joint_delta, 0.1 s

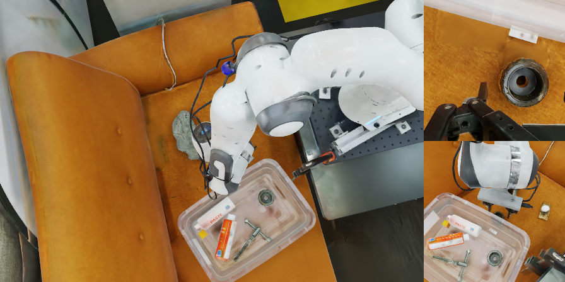R joints -3 75 9 -108 38 172 19, 422 64 54, -15 23 -96, 85 52 0, 80. Camera 516 240 1499, -5 -20 -98, -97 24 0

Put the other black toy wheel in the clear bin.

R508537499539497503503501
